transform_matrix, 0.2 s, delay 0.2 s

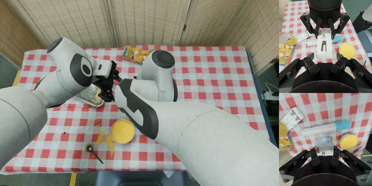R 519 -18 158, 5 25 -97, -98 19 0, 53. L 534 67 179, -9 -48 -87, -98 19 0, 85. Camera 231 -42 878, 38 2 -92, 0 -100 -2
right matrix: -0.183 -0.982 0.049 0.519 -0.948 0.189 0.254 -0.018 -0.259 0.000 -0.966 0.158; gripper: 0.053
left matrix: -0.161 -0.982 -0.095 0.534 -0.856 0.187 -0.481 0.067 0.491 0.004 -0.871 0.179; gripper: 0.085

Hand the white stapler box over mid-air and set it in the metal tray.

right matrix: -0.182 -0.982 0.048 0.518 -0.949 0.188 0.255 -0.017 -0.259 0.000 -0.966 0.161; gripper: 0.013
left matrix: -0.163 -0.983 -0.088 0.531 -0.853 0.185 -0.487 0.047 0.495 -0.005 -0.869 0.159
